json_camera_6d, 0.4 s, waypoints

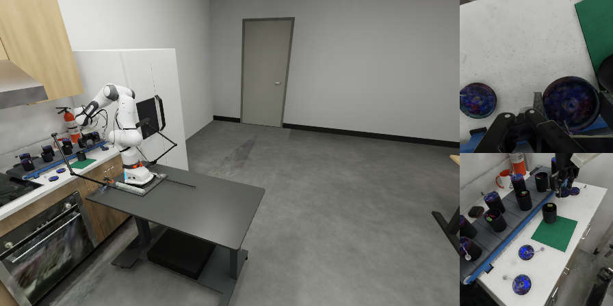R -1212 -59 1904, -1 90 43, -57 35 -74, 60. Camera 1081, 0 -89 -45
{"arm": {"position": [-1.212, -0.059, 1.904], "rotation": [0.822, 0.251, -0.512, -0.570, 0.350, -0.743], "gripper": 0.060}}

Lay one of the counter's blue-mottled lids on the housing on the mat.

{"arm": {"position": [-1.242, -0.036, 1.842], "rotation": [0.914, 0.172, -0.368, -0.406, 0.408, -0.818], "gripper": 0.021}}
